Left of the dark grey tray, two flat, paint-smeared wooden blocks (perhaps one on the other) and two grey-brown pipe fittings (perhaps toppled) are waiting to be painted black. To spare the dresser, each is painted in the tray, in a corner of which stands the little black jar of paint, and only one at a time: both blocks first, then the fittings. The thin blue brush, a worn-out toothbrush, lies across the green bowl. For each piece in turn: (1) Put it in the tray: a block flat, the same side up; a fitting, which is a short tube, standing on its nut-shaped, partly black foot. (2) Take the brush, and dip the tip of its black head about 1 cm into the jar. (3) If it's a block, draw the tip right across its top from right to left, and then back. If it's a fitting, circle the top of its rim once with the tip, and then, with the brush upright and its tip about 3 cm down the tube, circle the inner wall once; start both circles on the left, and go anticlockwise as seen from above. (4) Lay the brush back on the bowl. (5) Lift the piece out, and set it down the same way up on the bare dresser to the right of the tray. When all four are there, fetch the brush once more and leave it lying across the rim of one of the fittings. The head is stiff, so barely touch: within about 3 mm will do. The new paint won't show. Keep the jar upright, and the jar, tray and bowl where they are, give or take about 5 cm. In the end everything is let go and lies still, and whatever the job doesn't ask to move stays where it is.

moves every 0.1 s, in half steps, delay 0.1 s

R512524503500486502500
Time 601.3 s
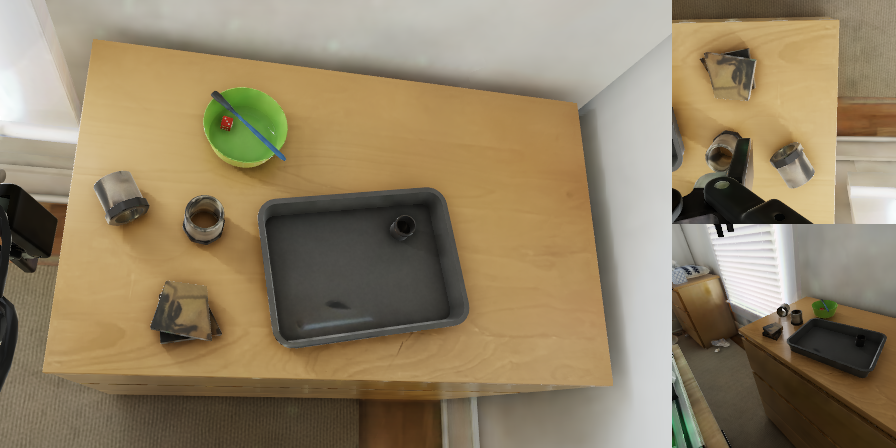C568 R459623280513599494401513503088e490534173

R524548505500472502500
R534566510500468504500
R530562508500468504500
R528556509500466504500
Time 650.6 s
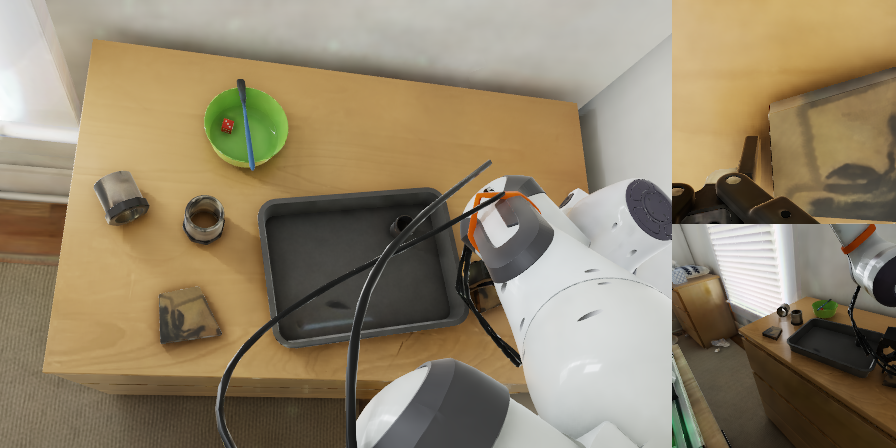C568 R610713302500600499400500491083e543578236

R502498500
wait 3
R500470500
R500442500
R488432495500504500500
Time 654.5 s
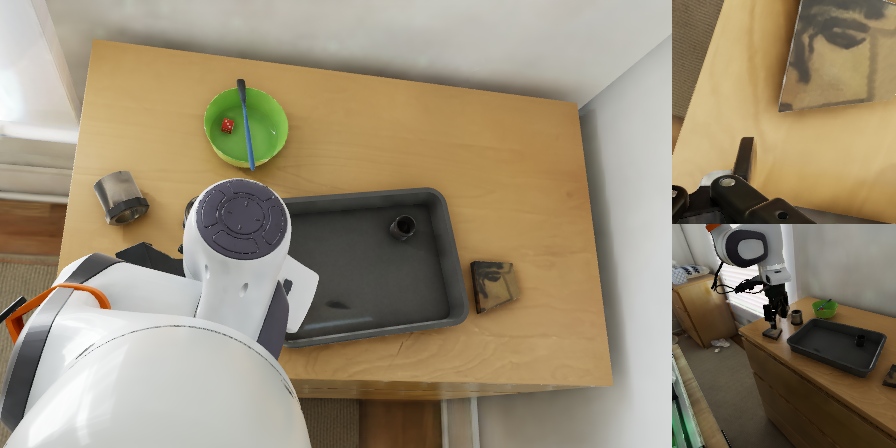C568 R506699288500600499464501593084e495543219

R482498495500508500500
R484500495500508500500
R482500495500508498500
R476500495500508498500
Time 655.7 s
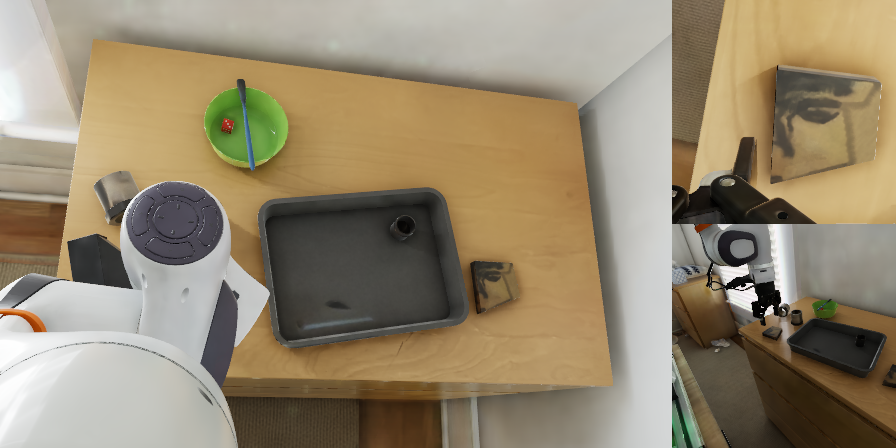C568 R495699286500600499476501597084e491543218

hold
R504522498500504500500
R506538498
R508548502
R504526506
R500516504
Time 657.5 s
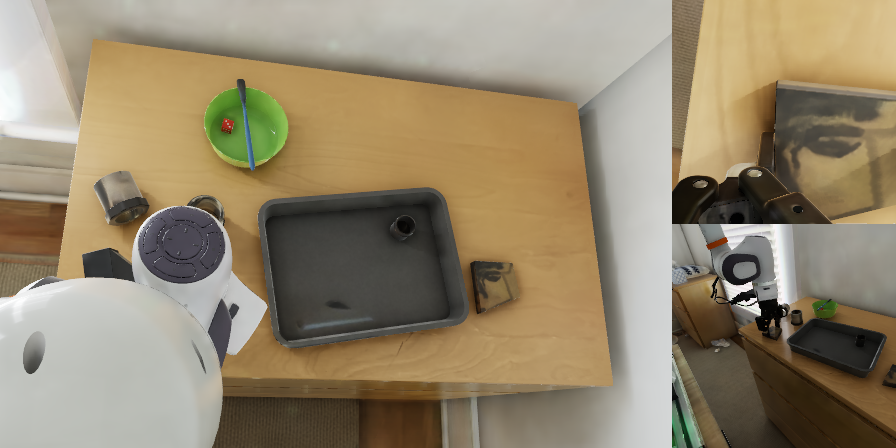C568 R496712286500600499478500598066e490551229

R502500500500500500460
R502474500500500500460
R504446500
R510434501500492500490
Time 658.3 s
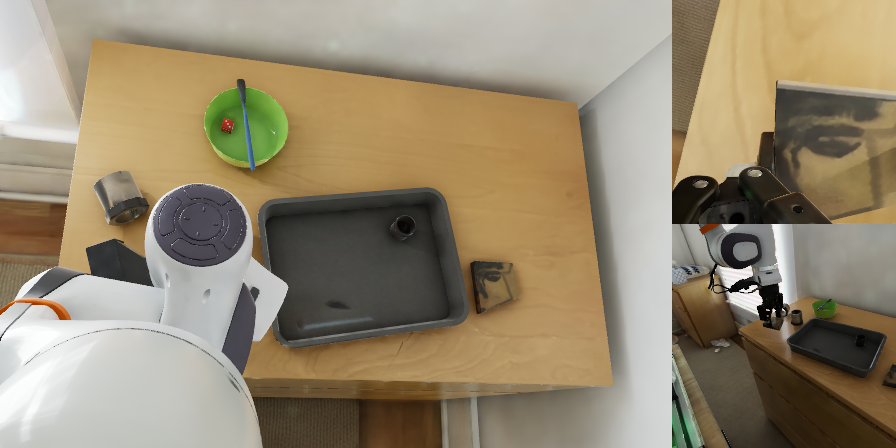C568 R500700288500600500468500595066e493544219

R549486517500466500490
R553496517500464500490
R551500517500462500490
R555500521500462500490
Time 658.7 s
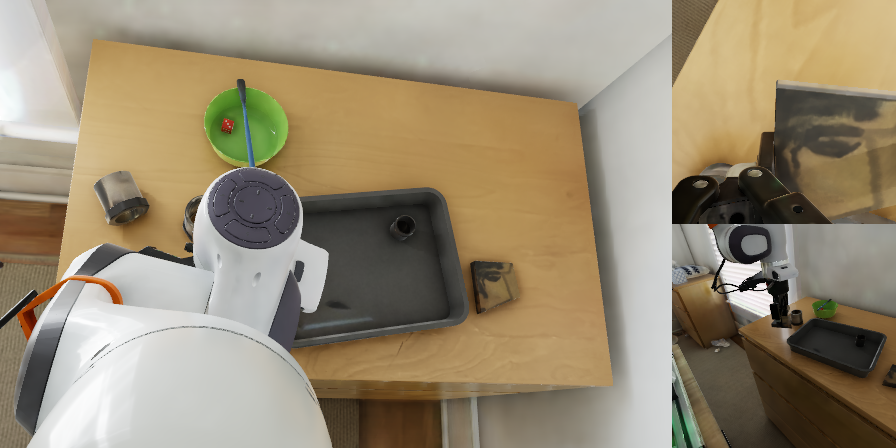C568 R509697290500600500448500585066e496543218

R555500521500462500490
R553500519498460500490
R555500521498460500490
R555500521500462500490
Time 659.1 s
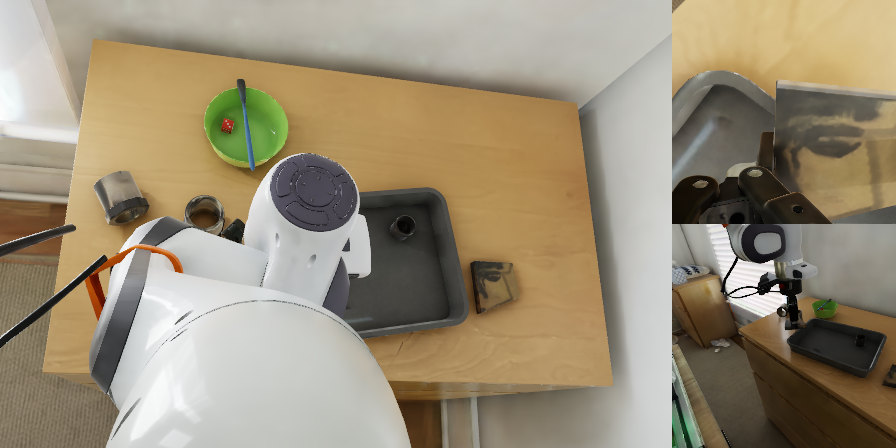C568 R521697294500600500425501566066e500545221

R555502521500462502490
R553502519500462502490
R553500521500462500490
R553500519500462500490
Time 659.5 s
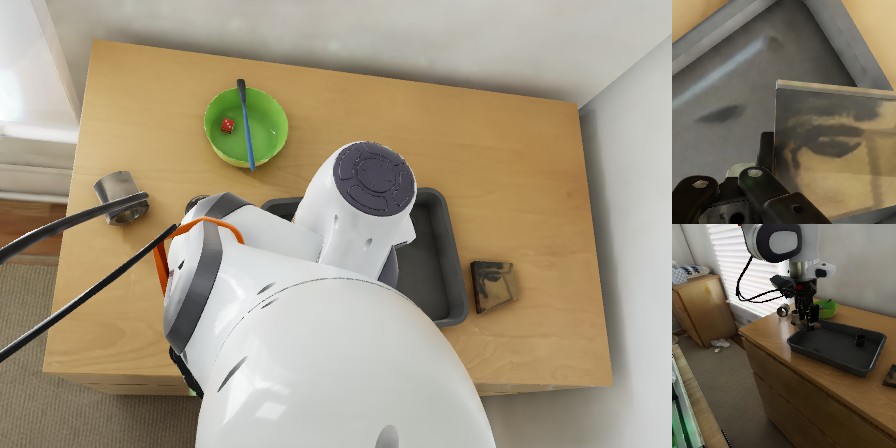C568 R534697298500600500408500539066e506547224

R551500519498460500490
R553504519498462500490
R551506521500466500490
R541516516500470502490
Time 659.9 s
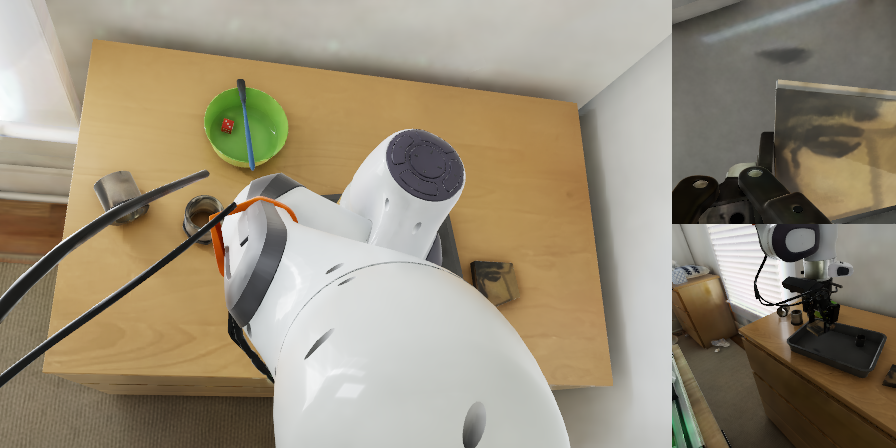C568 R545697302501600499401501512066e511550226

R537524514500474502490
R525534511500480500490
R517536511500488500490
R508530506500492500490
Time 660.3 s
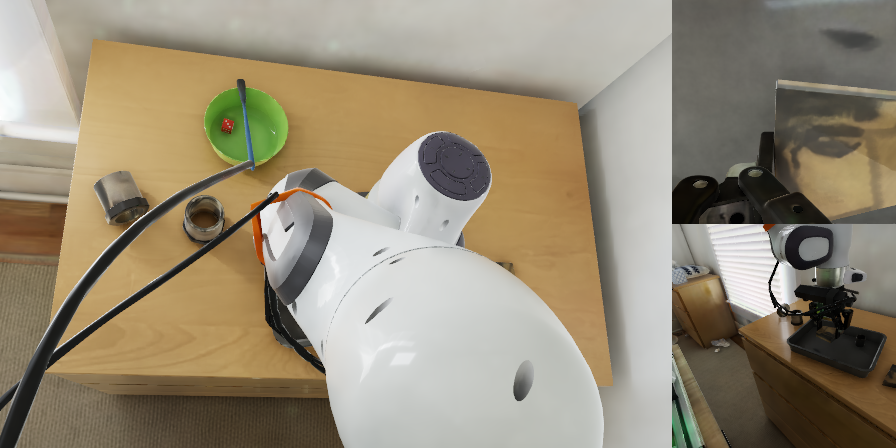C568 R552702304500600499400500495066e516554230

R508522504
R504520502
R502520504
R500520504
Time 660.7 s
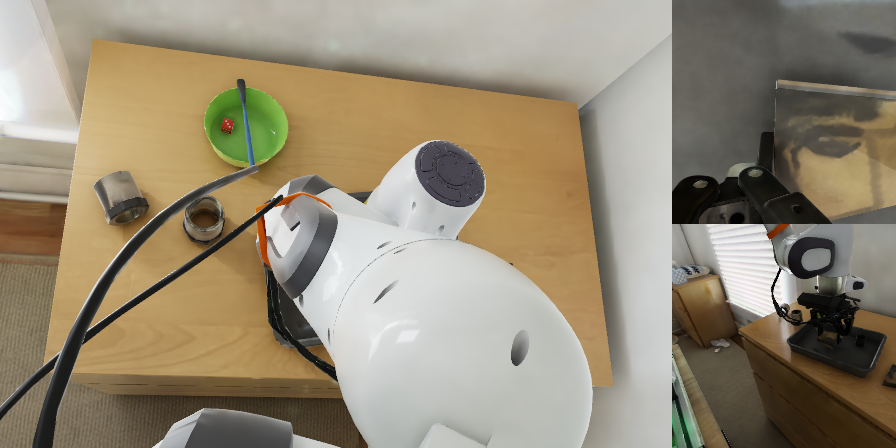C568 R553707304500600499400500492066e518557233

R502514504
R502514502
R502512504502498500490
R500510502
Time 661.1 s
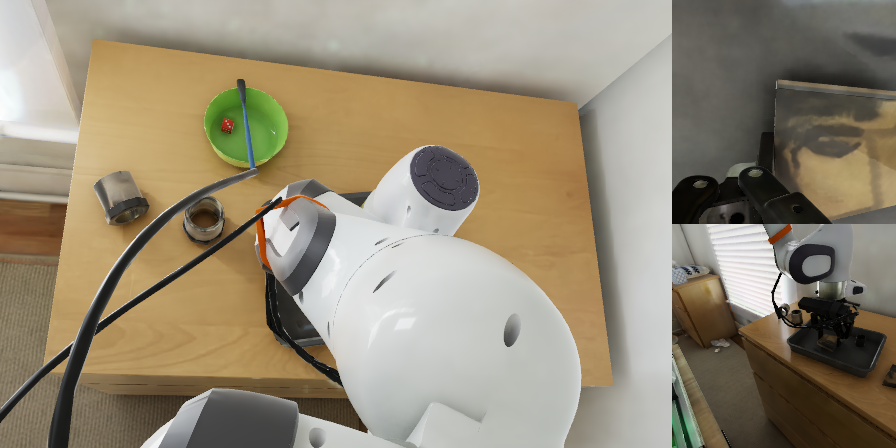C568 R553710304500600499400500492066e518559235

R500508502
R500504502500500500518
R500504502500500500518
R500502502500500500518
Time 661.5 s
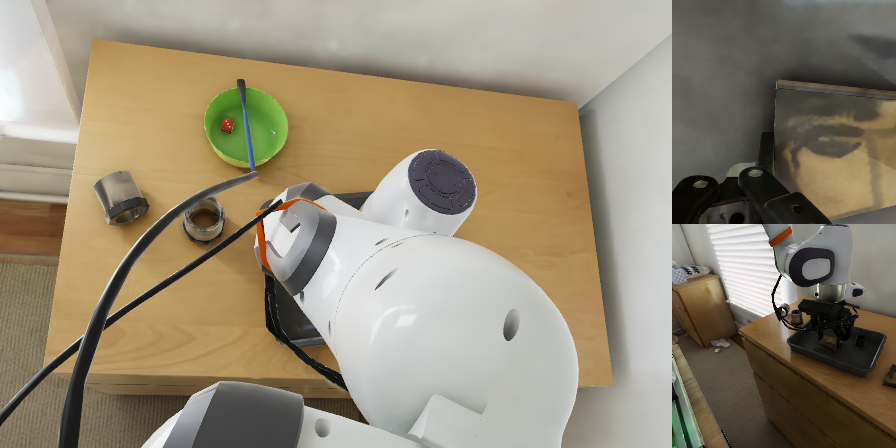C568 R553711304500600499400500491066e519560235

R500502502500500500512
hold
hold
hold
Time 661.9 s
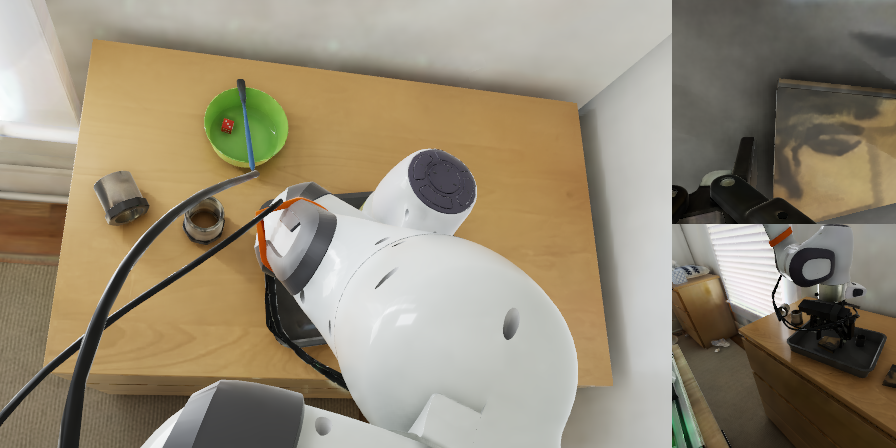C568 R553711305500600499400500491084e519560236

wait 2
R494478506504500500500
R487458511506500500500
R471454525514498503468
R460466530520498503468
R456482538526498503471
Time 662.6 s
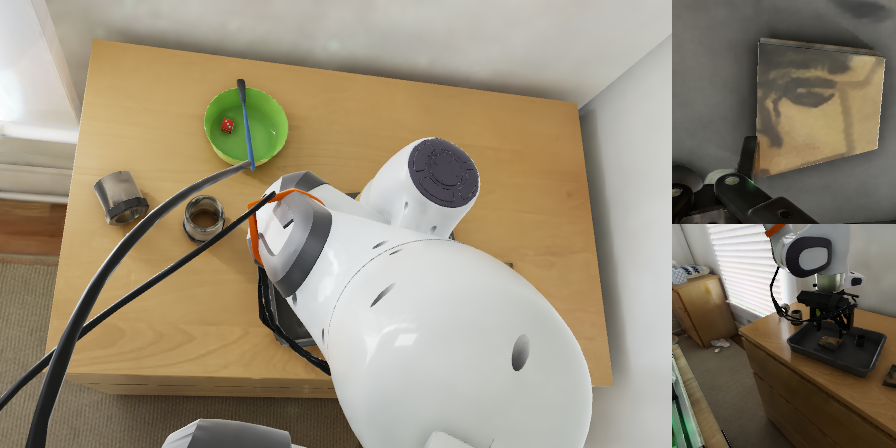C568 R549704309499600506400500491077e518556232

R456482538526498503481
R456476540526498503490
R456476540526498503500
R456478538526498503500
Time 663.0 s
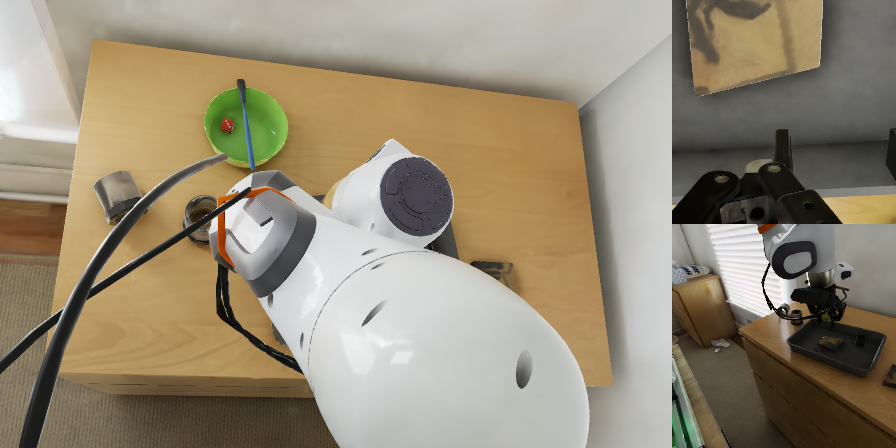C568 R541701317498597522401500490053e518555230

R458478540526496503500
R458478540526496503500
R458480540526498503500
R456478540526498503500
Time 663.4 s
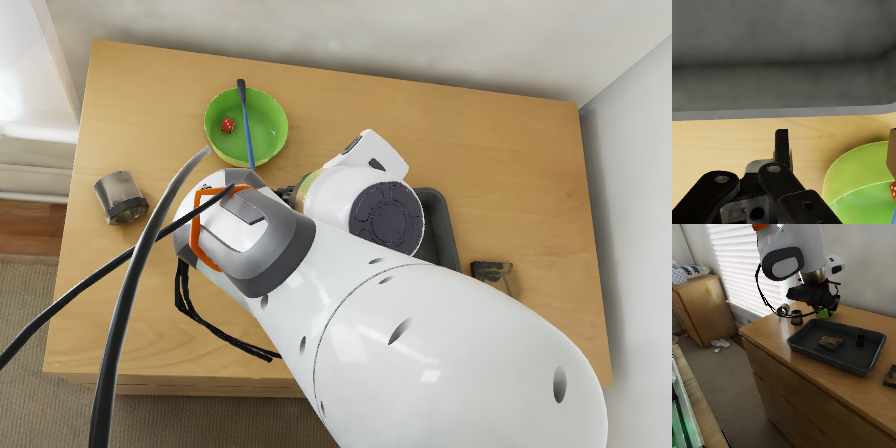C568 R532696326495592540401500487053e524556229

R456480542526498503500
R460480538522498503500
R469484528518498503500
R475486523516498503500
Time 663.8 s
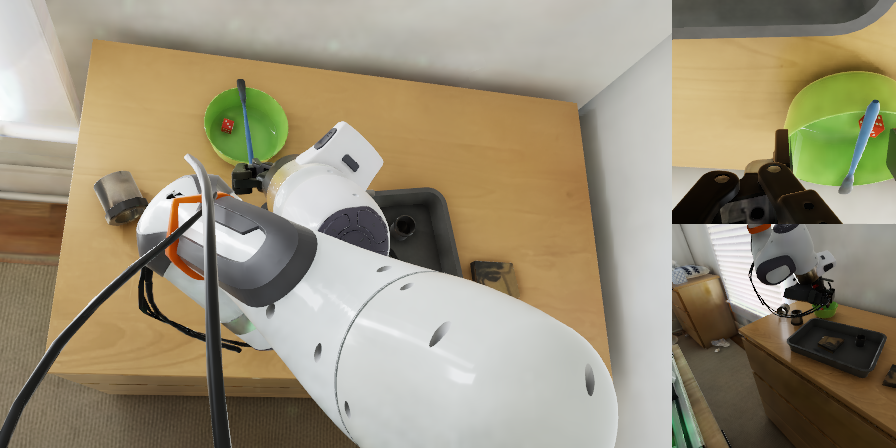C568 R522691336492582556401500486053e532561229

R487492513510500501500
R490496509508500500500
R485492511508498500500
R483492513508498500500
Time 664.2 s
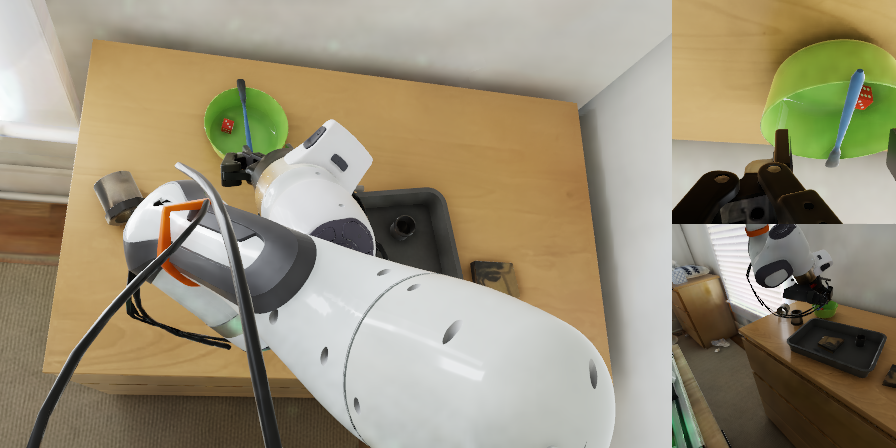C568 R519689339491578562401500486053e535564230

R492496510506500500500
R491494512506500500500
R487494511506498500500
R492496510506498500500
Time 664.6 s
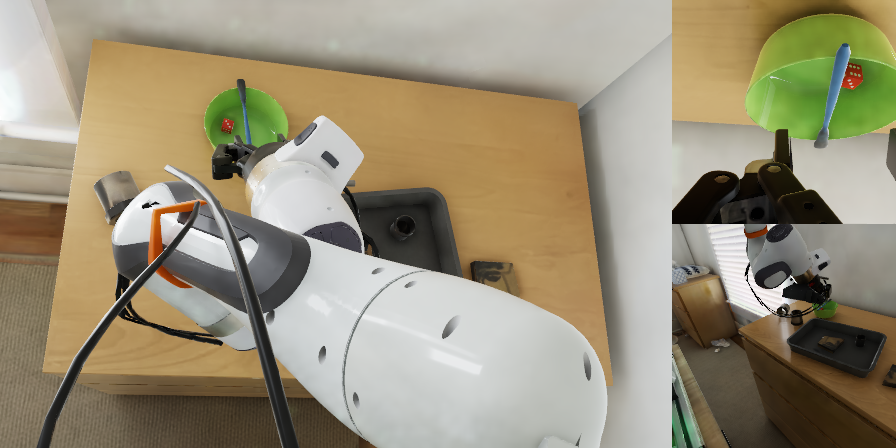C568 R516688342490575566401500485053e536566231

R494496508
R496496502
hold
hold
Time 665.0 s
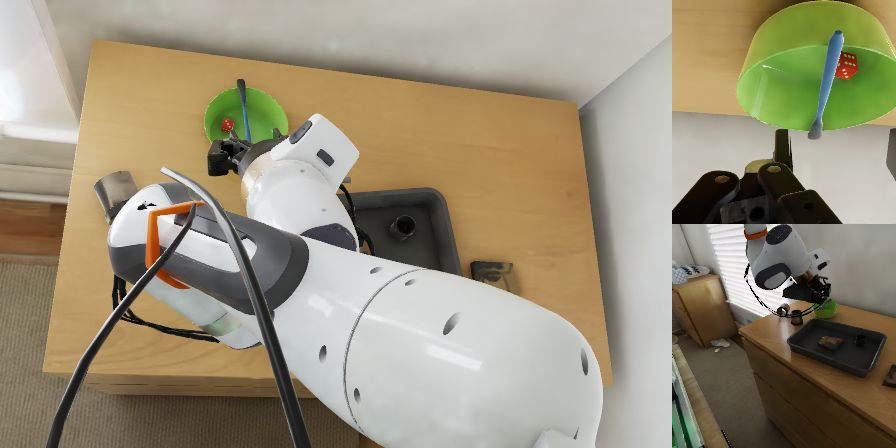C568 R515687343489573567401500484053e537567232

hold
R499520510502500500466
R497538518502500500466
R497536520502500500469
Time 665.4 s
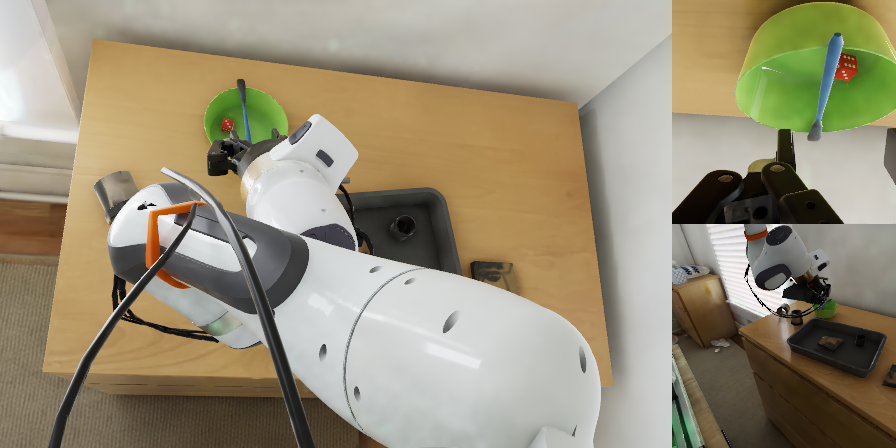C568 R515688343489573567401500485050e537568232

R499528516500500500479
R499518512500498500489
R499526512
R499524510
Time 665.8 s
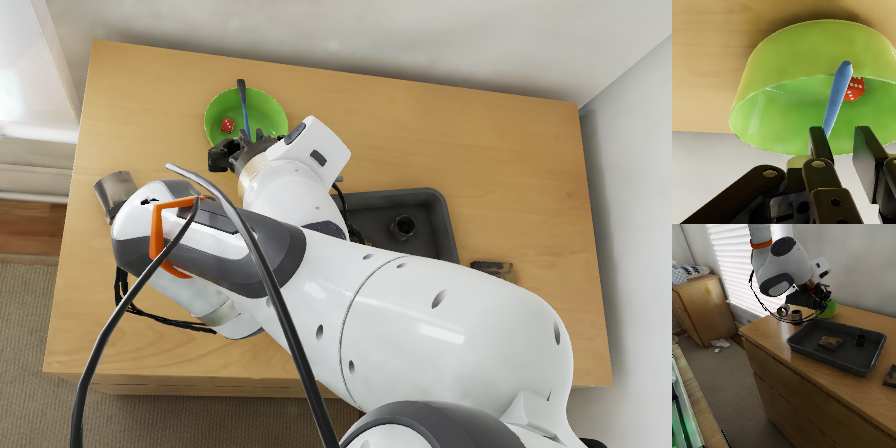C568 R514695346489573567401499484019e538574237

R502516508
R500512504
R500514504
R500518504
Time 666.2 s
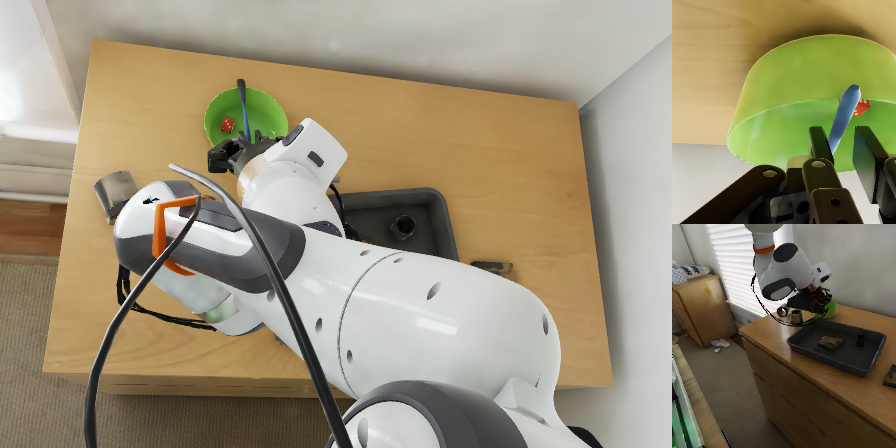C568 R514698347489573567401499484019e539578239

R500516506
R502510504
R502504502500500498481
R500502500500500498481
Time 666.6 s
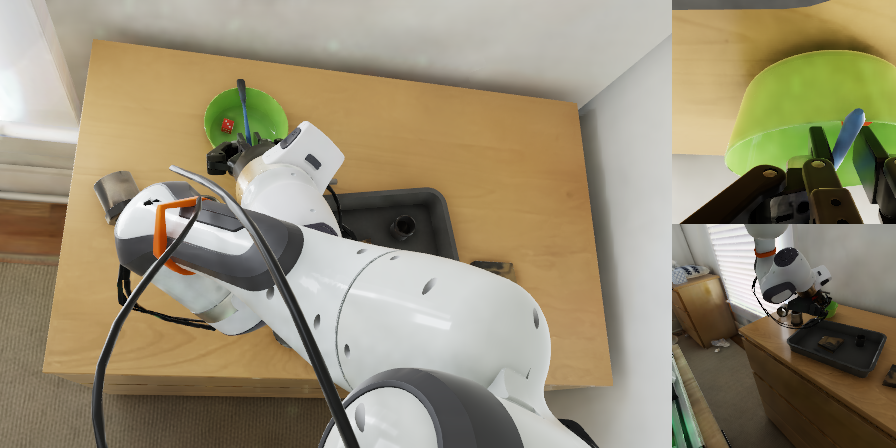C568 R514701348489573568401499484018e539580240

R500502502500500498483
R500500502500500500493
R502500500500500500493
R500502498500500500493
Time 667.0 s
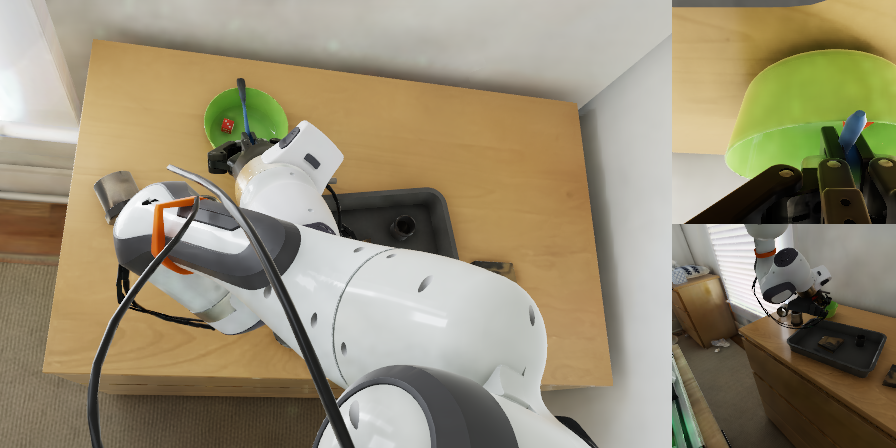C568 R514701348489573568401500484007e539580240

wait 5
R504476498498500500493
R508452496496500500493
R516440491488500499493
R521448485482500499493
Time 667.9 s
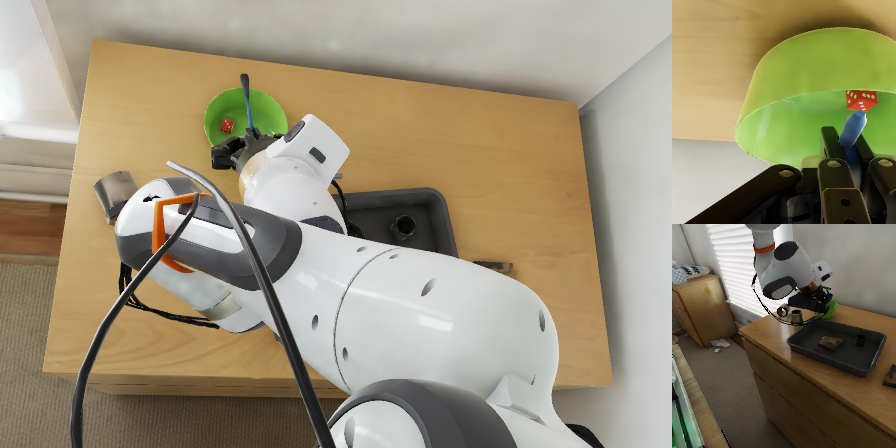C568 R515697348489573567401500484007e538577239

R531464482476500497493
R537470480474500495493
R545476476468502494493
R549478476464502494493
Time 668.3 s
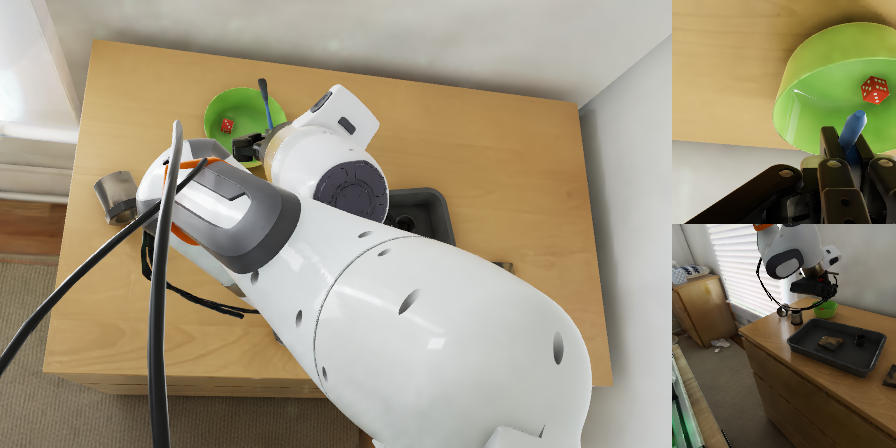C568 R522688343491584553401500483007e526560232

R553482475462502494493
R553482475464502494493
R558486471462500494493
R557482473462500494493
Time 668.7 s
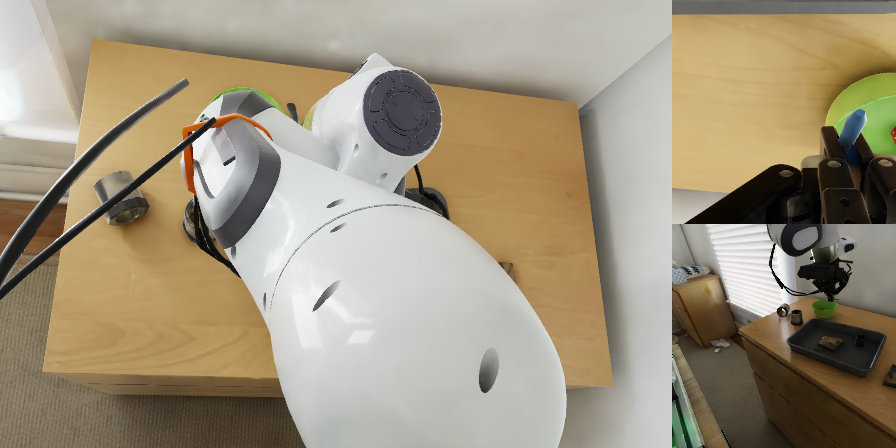C568 R531685338494594532401500484007e514554230

R555478477462502494493
R553478477464502492493
R553482477464500494493
R553482475462500494493
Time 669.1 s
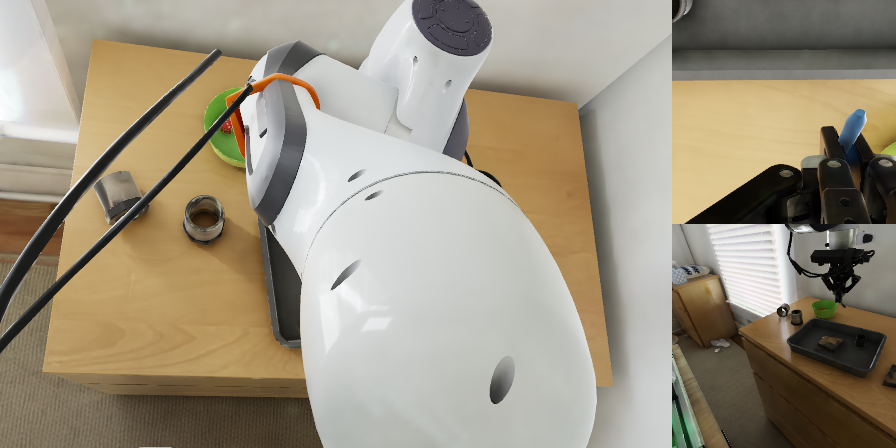C568 R544681331499600503401500484007e514555232

R551480479464500494493
R541484484472502495493
R531486488478502497493
R518490493488500497493
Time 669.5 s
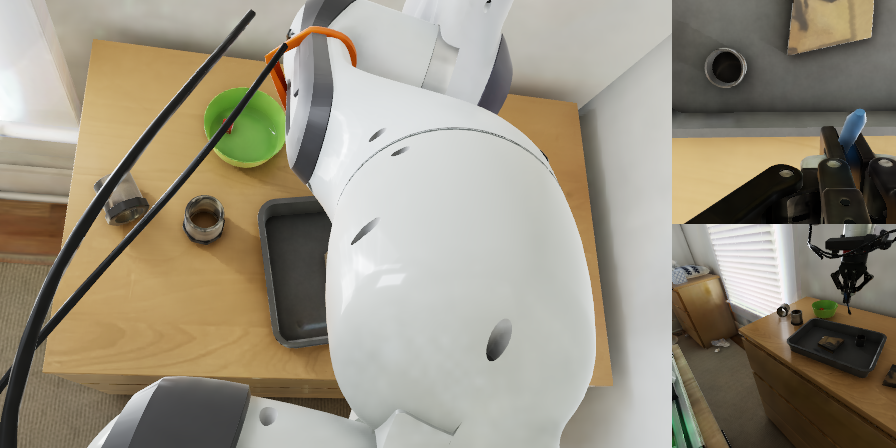C568 R554679326503598480401500485007e515561237

R514490497490500497493
R512492493490500499493
R516492493488500499493
R516492497490500499493
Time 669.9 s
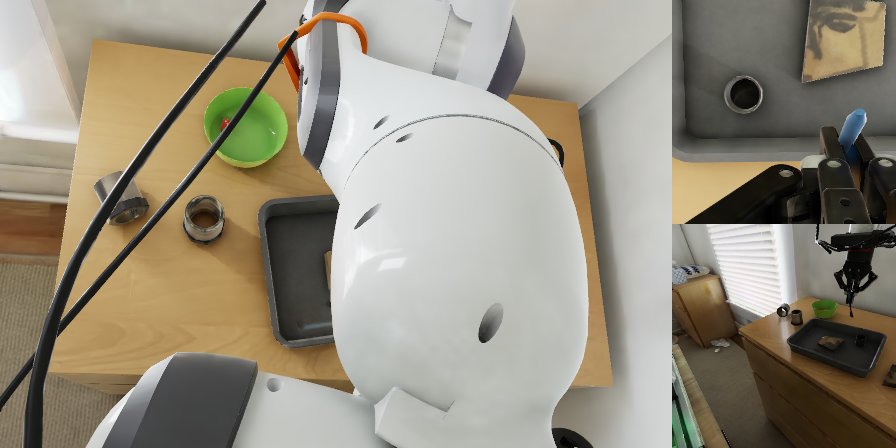C568 R557678324504596473401500485007e516563239

R510492497490500497493
R510490497492500498493
R510492497492500498493
R510494497494500500493
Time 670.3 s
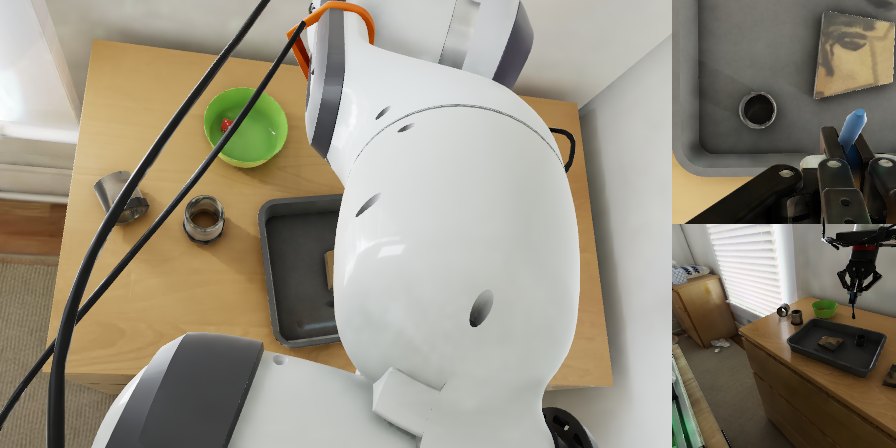C568 R560677323506594466401500484007e517567242

R504496500
R500496502
R498494500
R498494500
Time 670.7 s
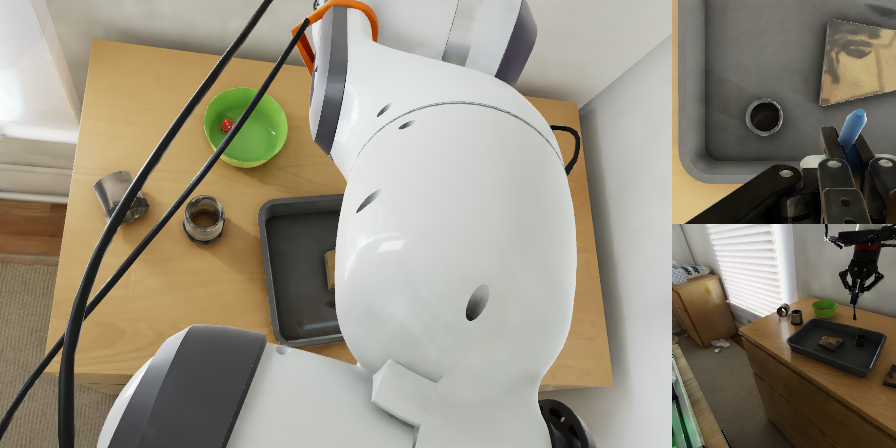C568 R561677323506593464401500484007e517568243

R498494500
R498496500
hold
hold
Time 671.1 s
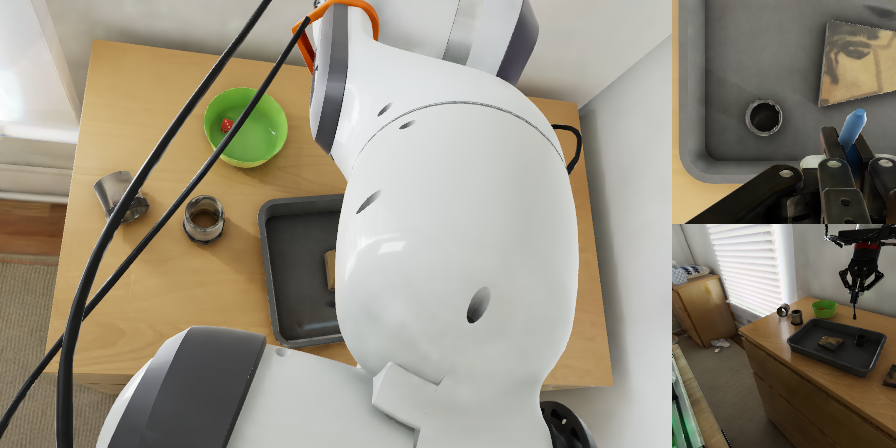C568 R561676322506593464401500484007e518569243

hold
R525496487482502497493
R549492472466502494493
R541496486476500495493
R532500494482498497493
R531490482478500497493
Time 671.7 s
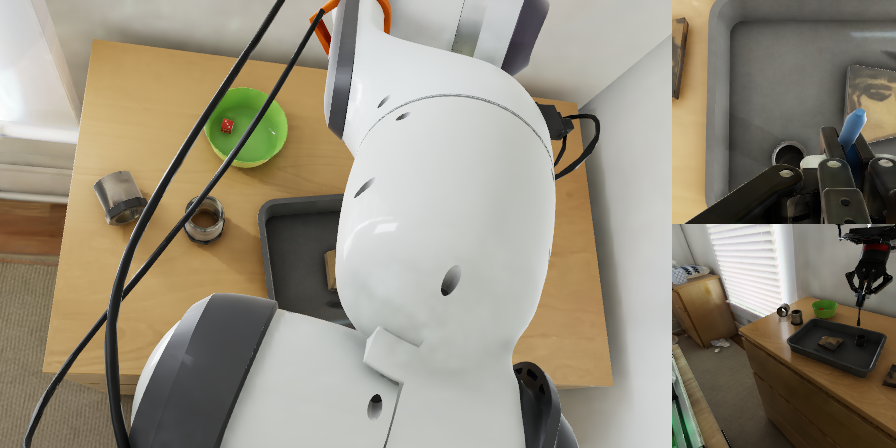C568 R568675319508586450401500485007e520579249

R541492482474500497493
R526504495486500497493
R510510501
R502510500
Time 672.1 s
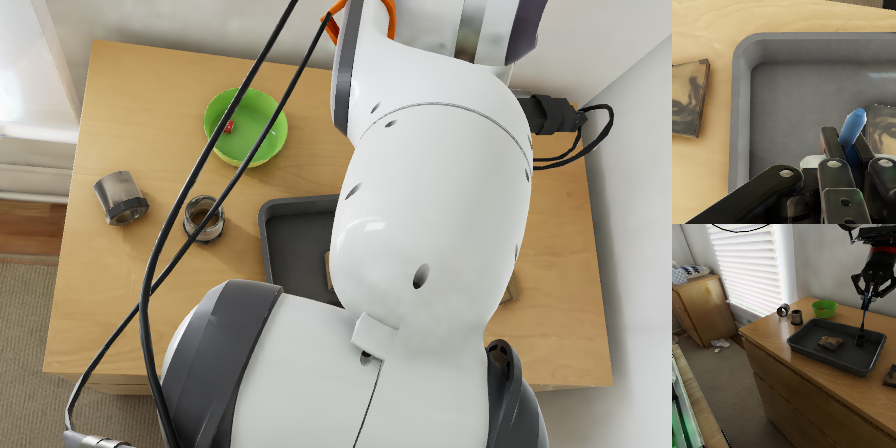C568 R573675316509579439401499485007e522589253

R500520498
R502522500
R502518502
R502516502
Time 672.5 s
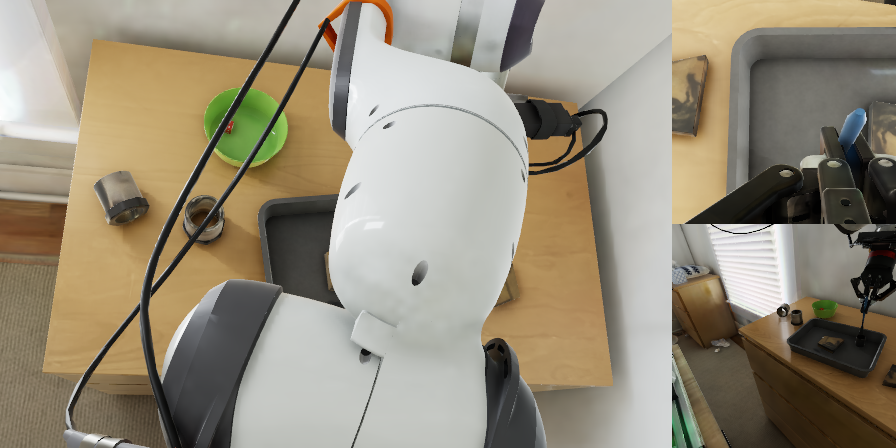C568 R573678315509579439401499485007e522590253

R500518502
R500514502
R500508502
hold
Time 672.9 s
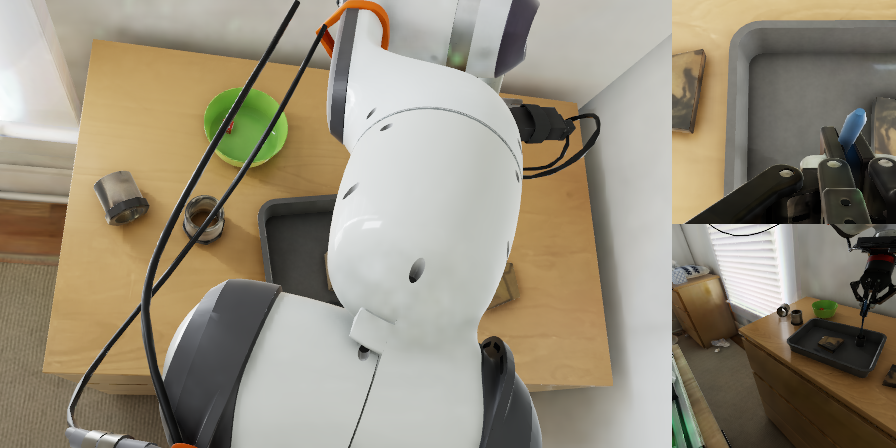C568 R573680315509579439401499485007e522591253

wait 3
R502504500
R502508500
R502512500
R500512502
R500508502
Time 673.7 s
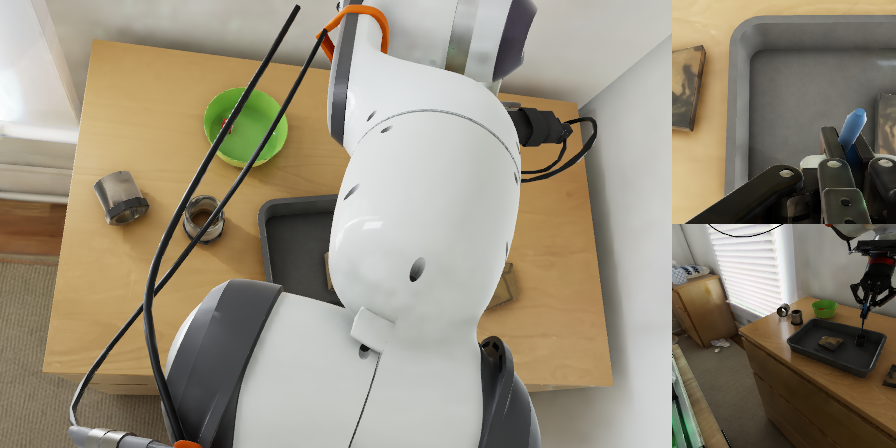C568 R574683316509579439401500485007e522592253

R500508502
R500510500
R502512500
R500500500
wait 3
R500474500
R500446500
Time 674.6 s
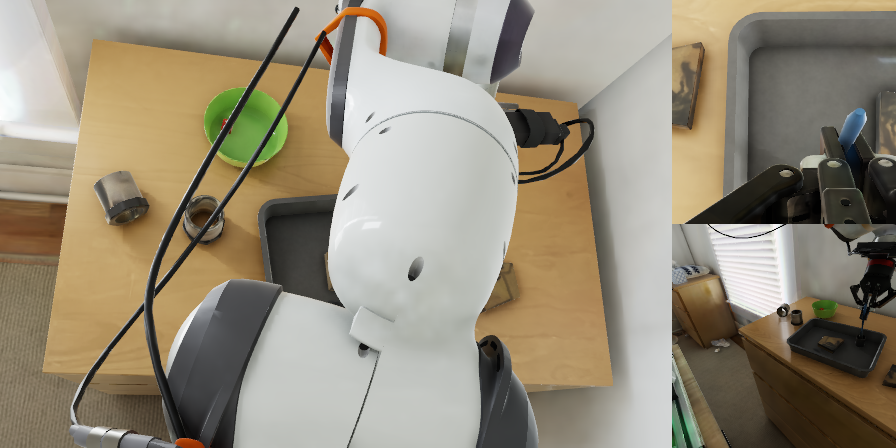C568 R574683316509579439401500485007e522592253

R487444487496500500493
R473468475490498497493
R460504460484498495493
R458510460484498495493
